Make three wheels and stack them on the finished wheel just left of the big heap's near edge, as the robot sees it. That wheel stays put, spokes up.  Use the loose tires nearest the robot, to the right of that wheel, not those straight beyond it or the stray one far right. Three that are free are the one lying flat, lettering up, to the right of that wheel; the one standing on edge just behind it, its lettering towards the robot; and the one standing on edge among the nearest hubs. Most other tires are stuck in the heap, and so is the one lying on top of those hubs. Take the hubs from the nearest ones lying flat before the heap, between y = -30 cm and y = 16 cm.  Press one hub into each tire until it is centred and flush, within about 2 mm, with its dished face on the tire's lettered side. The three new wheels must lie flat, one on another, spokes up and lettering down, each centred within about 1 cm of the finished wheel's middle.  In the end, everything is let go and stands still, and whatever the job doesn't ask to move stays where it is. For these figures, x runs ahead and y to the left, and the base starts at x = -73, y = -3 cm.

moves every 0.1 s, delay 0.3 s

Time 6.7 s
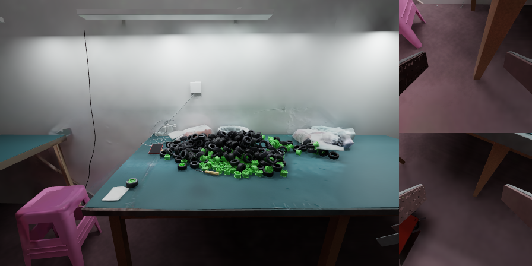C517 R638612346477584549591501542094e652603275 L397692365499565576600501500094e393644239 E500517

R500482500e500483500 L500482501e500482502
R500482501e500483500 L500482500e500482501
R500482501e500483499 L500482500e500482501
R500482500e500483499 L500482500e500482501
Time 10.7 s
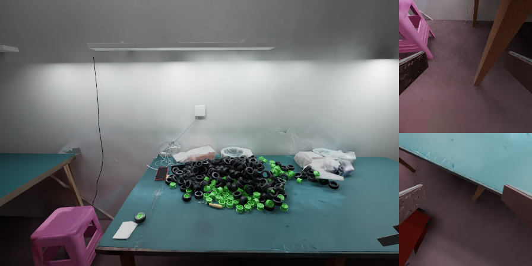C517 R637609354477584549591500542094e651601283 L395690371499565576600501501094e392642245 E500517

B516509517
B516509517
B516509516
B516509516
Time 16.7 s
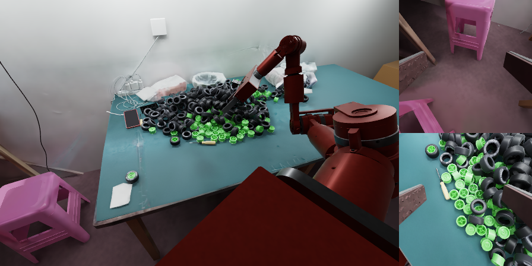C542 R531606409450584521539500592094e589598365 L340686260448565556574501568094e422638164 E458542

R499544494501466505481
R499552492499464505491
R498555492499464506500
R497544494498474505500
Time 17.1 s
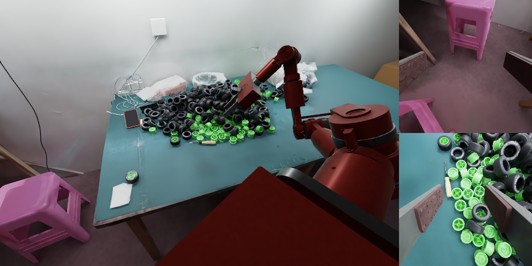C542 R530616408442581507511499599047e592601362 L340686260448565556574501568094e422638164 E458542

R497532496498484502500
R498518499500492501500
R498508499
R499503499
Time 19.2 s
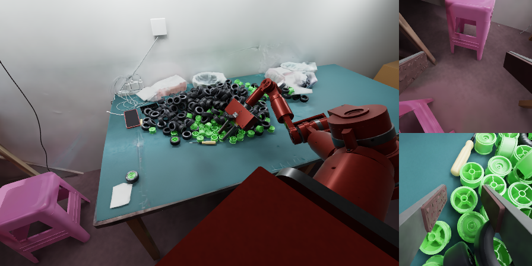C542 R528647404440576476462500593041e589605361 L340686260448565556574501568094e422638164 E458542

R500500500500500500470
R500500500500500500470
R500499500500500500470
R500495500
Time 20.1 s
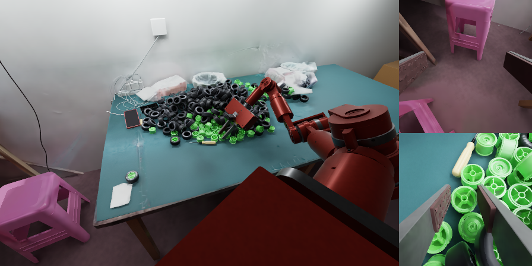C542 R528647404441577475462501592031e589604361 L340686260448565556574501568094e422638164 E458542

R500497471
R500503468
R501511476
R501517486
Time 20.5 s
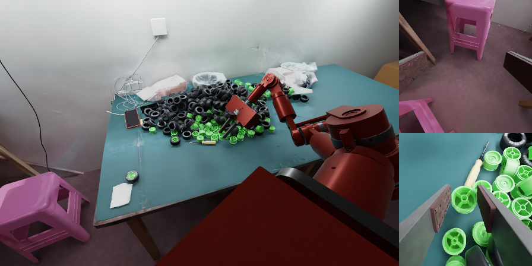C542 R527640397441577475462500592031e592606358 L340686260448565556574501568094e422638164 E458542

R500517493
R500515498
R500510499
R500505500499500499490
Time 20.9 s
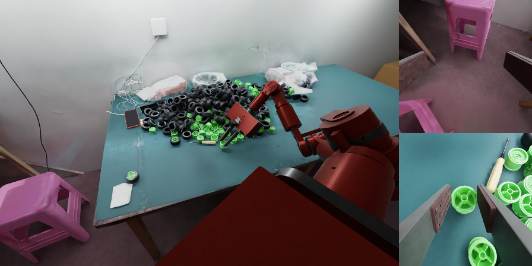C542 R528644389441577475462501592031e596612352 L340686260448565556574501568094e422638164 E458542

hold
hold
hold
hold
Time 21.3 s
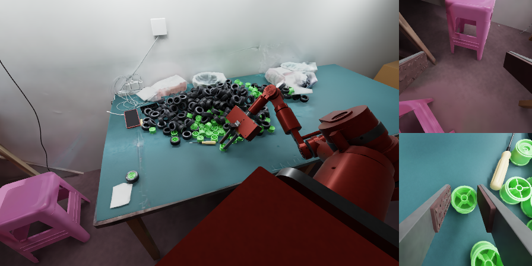C542 R528648388441577475462501592031e597613351 L340686260448565556574501568094e422638164 E458542

R500500499500500500514
R500499500500500500510
R500499501501500500505
R500500499
hold
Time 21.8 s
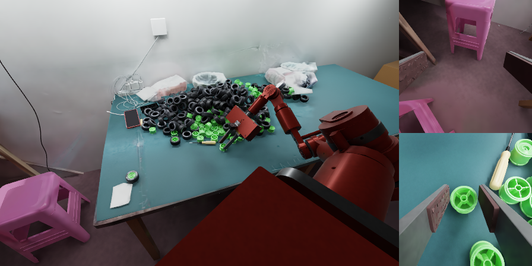C542 R528648389441577475462501592039e596613351 L340686260448565556574501568094e422638164 E458542

hold
hold
R502496501
R504493502
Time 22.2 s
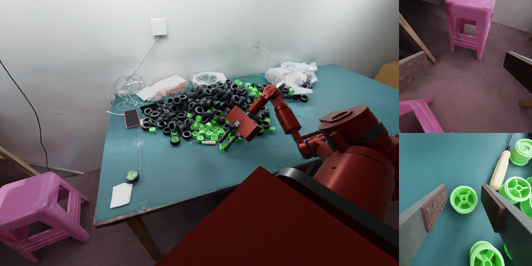C542 R527648388441577475462501592041e597613351 L340686260448565556574501568094e422638164 E458542

R507488504500502500500
R510483505
R507483507500511500500
R503484509500520500500
R497490509501530500500
R492495510501538500500
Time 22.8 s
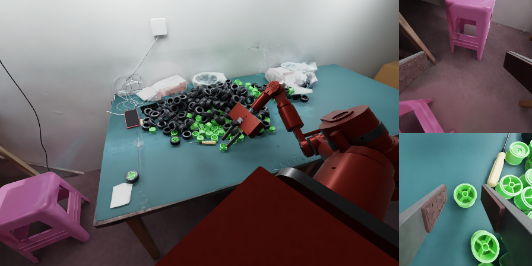C542 R530643390441577478466501594041e599612350 L340686260448565556574501568094e422638164 E458542

R490498509500541500500
R489498509501542500500
R489498509501542500500
R489497509501543500500
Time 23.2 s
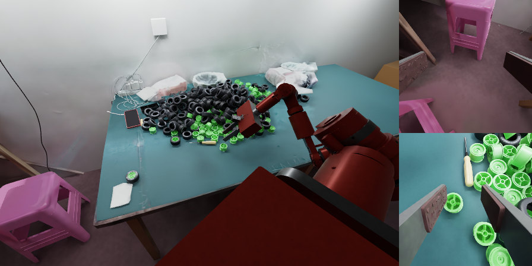C542 R529638395438577510516501599041e604617341 L340686260448565556574501568094e422638164 E458542

R488497509501543499500
R487496509501542499500
R488497508502536500500
R490500508501531500500
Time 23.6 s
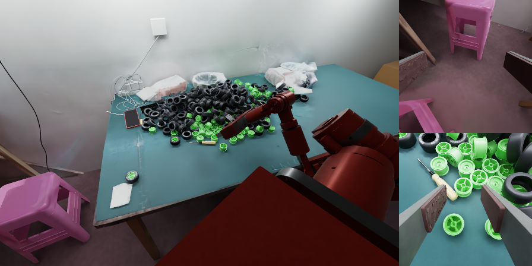C542 R525638400458578547575500566041e594625335 L340686260448565556574501568094e422638164 E458542

R492505506500521500500
R494507504501512500500
R498508502501505500500
R500506502
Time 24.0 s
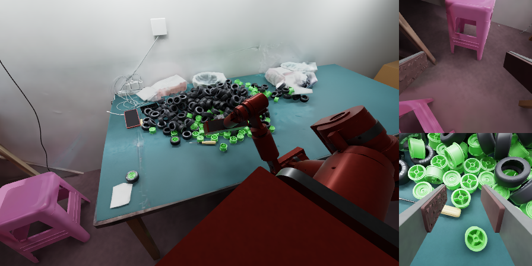C542 R520638403487577562598500520041e572628337 L340686260448565556574501568094e422638164 E458542

R500503500
hold
hold
hold
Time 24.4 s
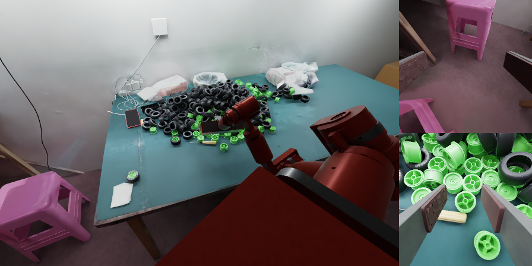C542 R520641404493577564599499512041e568629335 L340686260448565556574501568094e422638164 E458542

R500501500
R500503500
R501508501
R501511501
R501512501
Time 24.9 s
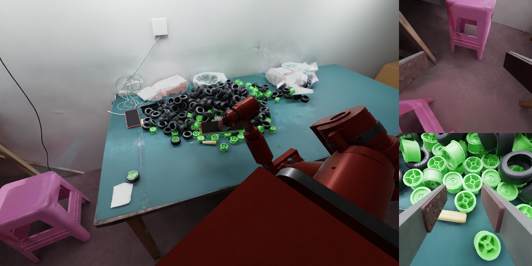C542 R520641404493577564599499512041e569629335 L340686260448565556574501568094e422638164 E458542

R500512502
R500509502
R500506501
R500503500
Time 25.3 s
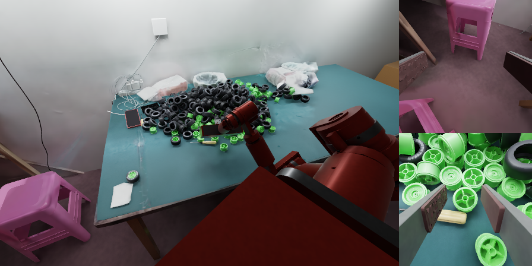C542 R520646405492577564599500513041e571630332 L340686260448565556574501568094e422638164 E458542

hold
hold
hold
R500500500500500500460
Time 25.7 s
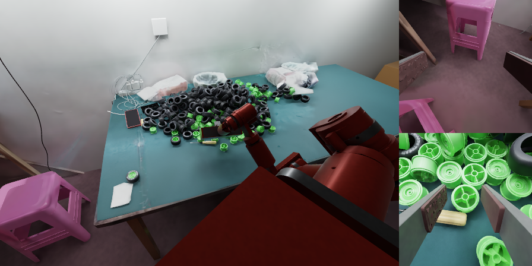C542 R520648405492577564599499513041e572631331 L340686260448565556574501568094e422638164 E458542

R500500500500500500460
R500500500500500500469
R500499500500500500469
R500499500500500500469
R500495500
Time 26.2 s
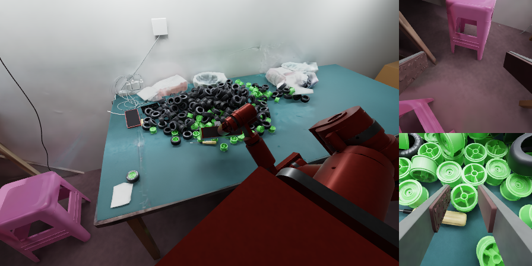C542 R520648405492577564599499513032e572631331 L340686260448565556574501568094e422638164 E458542

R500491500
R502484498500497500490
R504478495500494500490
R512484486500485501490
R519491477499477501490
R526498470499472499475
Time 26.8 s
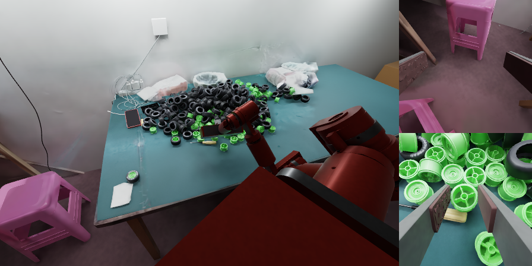C542 R520644404490577563599499516032e574630333 L340686260448565556574501568094e422638164 E458542

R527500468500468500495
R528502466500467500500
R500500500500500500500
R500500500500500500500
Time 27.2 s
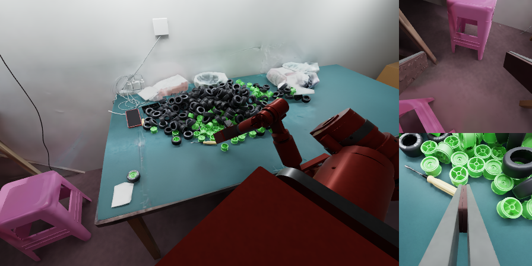C542 R527640393467577554586500552000e592628330 L340686260448565556574501568094e422638164 E458542

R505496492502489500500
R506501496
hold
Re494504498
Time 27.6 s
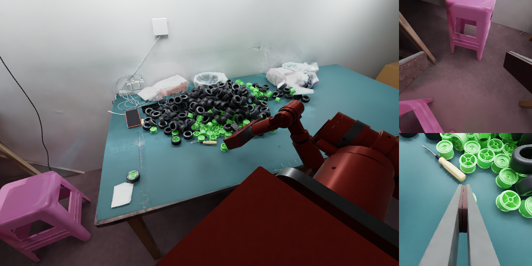C542 R530640389457576548575500566000e607624325 L340686261448565556574500567094e422638164 E458542

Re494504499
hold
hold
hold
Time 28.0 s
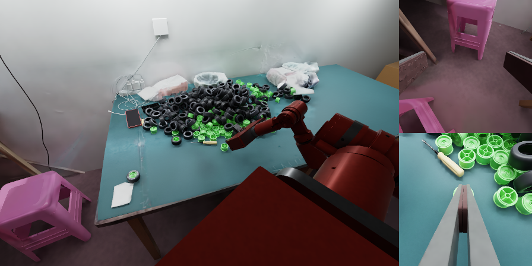C542 R532640388457577547574500568000e609624324 L340686260448565555573501568094e422638164 E458542

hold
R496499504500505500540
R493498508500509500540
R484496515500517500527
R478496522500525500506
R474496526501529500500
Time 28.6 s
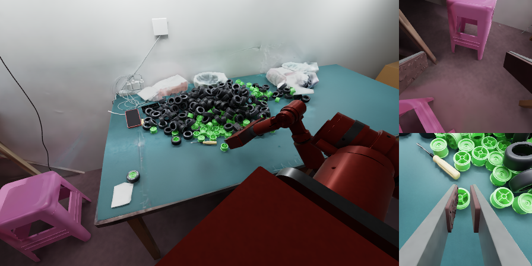C542 R532640390460577550577499563024e604625325 L340686260448565555573501568094e422638164 E458542

R472496528500531500500
R476498522500524501500
R482501515501516501500
R491503508500508500500
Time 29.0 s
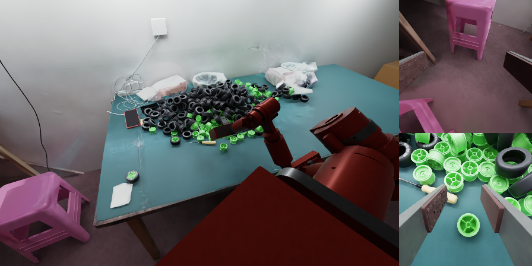C542 R523640399482577561596499528041e581629334 L340686260448565555573501568094e423638164 E458542

R497503503
R499502501
hold
hold
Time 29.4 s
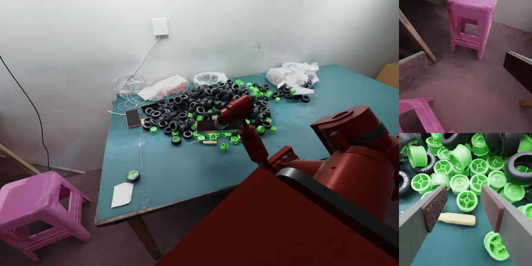C542 R517640405494577564600501508041e565628336 L340686260448565555573501568094e422638164 E458542

hold
R500502500
R501504500
R503507501
R504511502500501500500
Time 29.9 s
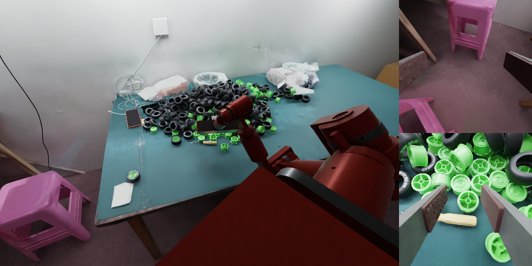C542 R517641405494577564600500508041e565628336 L340686260448565555573501568094e422638164 E458542

R503512502
R501512502
R500509501
R500506501
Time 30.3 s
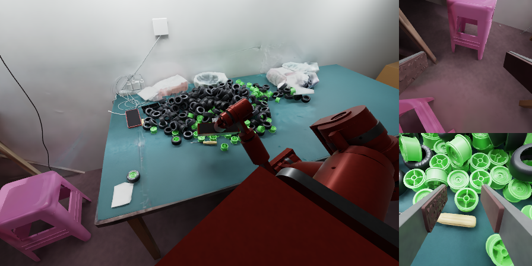C542 R517645405495577564600500508041e567629334 L340686260448565555573501568094e422638164 E458542

R500503501
hold
hold
hold
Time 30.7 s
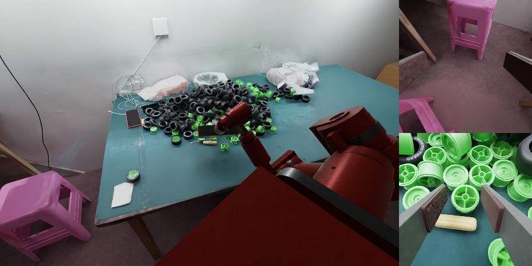C542 R518648406495577564600501507041e568630333 L340686260448565555573501568094e422638164 E458542

R500499500500500499460
R500499500500500499460
R500500500500500500470
R500500500500500500470
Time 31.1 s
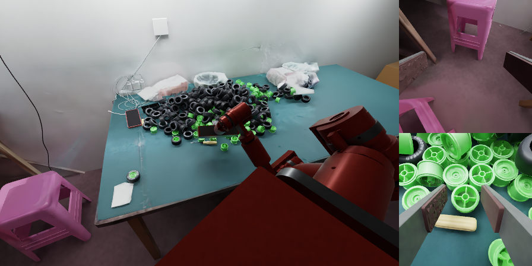C542 R518649406495577563600500507036e568630333 L340686260448565555573501568094e422638164 E458542

R500499500500500500470
R500496500
R500493499
R501486498
R502481498500499500490
R507484491500491500490
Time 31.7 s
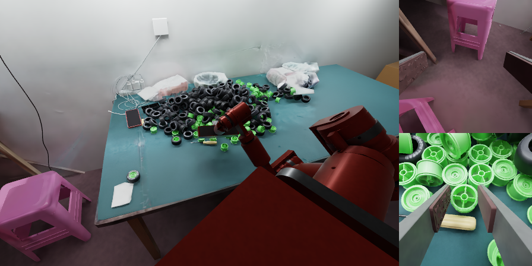C542 R518648406495577563600500507032e568630333 L340686260448565555573501568094e422638164 E458542

R512488484500484500490
R520495477500477500490
R524499473500471500490
R526501471500470499490
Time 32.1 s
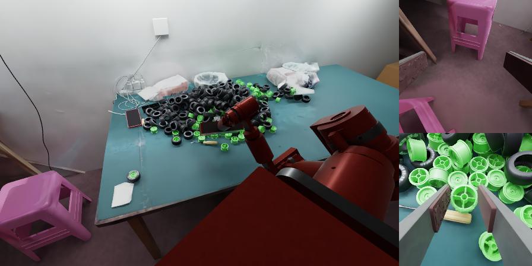C542 R519641403489577563599500517032e572629335 L340686260448565555573501568094e422638164 E458542

R527502469500470499490
R526502471500471500490
R525503472500473500490e569466470
R520511478499480499490e548473474
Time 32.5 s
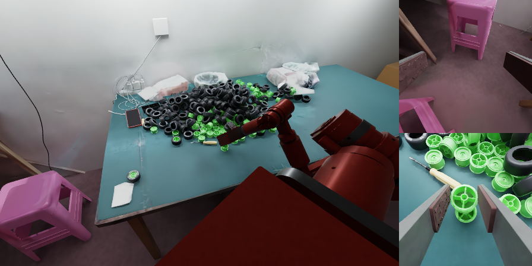C542 R529640391464577553582499557032e600626328 L340686260448565555573501568094e422638164 E458542

R513515486499487500490
R505516494500495500490
R502517498
R501511499
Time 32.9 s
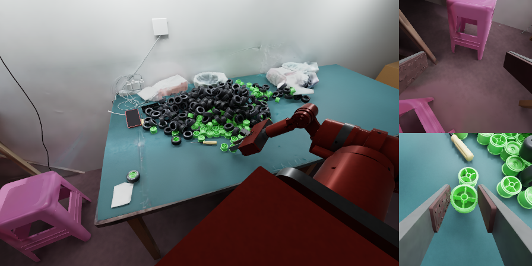C542 R538643381448577537556499583032e624616316 L340686260448565555573501568094e422638164 E458542

R500505499
hold
hold
hold
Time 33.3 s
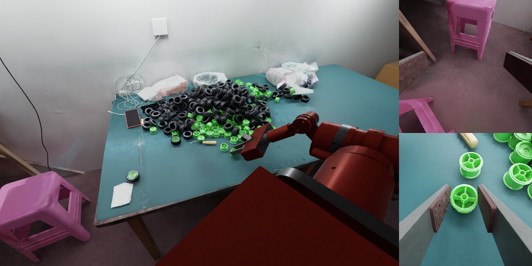C542 R539648380447577536554499584032e625616311 L340686260448565555573501568094e422638164 E458542

hold
R500500500500499500535
R500500500500499500535
R500500500500500500526
R500500500500500501506
hold
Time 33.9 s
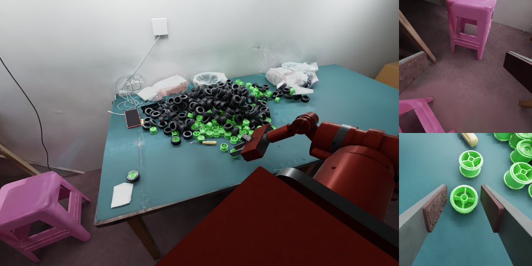C542 R539648380447577535554499584050e625616311 L340686260448565555573501568094e422638164 E458542

hold
hold
R502496499
R504493498
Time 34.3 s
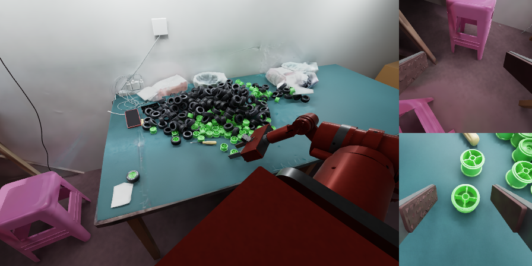C542 R539649380446577535554499584066e626616311 L340686260448565555573501568094e422638164 E458542

R507487496499502500500
R510482495498503501500
R511481500493510506500
R511480504488518510500
R508482510482527514500
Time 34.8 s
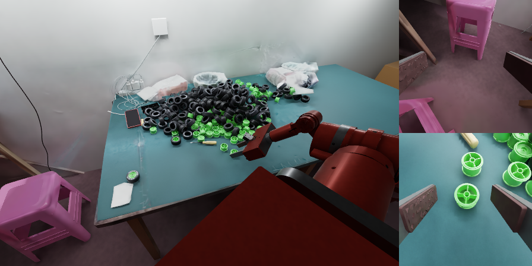C542 R540646379446577535555500584066e627615311 L340686260448565555573501568094e422638164 E458542

R505484515477533518500e490507509
R503484517475535520500e487508511
R503485518474537520500
R503486519474537521500
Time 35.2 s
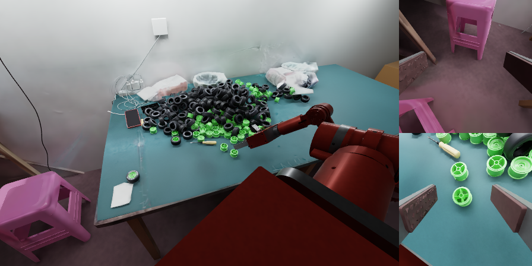C542 R545637381445576536577528557066e626615312 L340686260448565555573501568094e422638164 E458542

R504486519474536521500
R503489519474535522500
R503493519473535522500
R504498518472535522500
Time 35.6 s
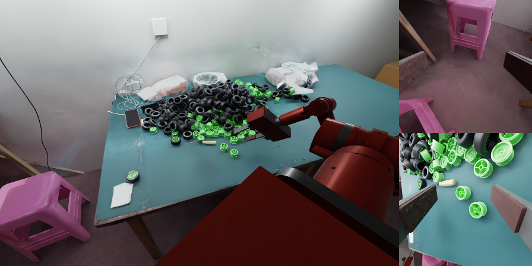C542 R547631389443573538576564491066e619619317 L340686260448565555573501568094e422638164 E458542

R504500518473535522500
R503502518472535523500
R503503518472534523500
R503504518473532522500
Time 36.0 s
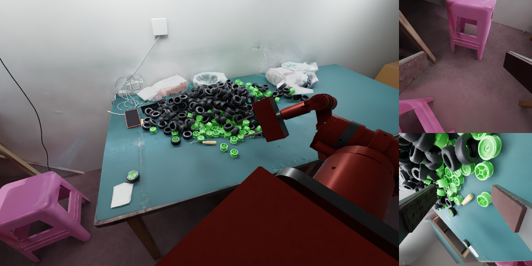C542 R548629397441570541529566431066e609623322 L340686260448565555573501568094e422638164 E458542

R502505518473531522500
R500507516478525519500
R499510513483519514500
R497512509490512508500
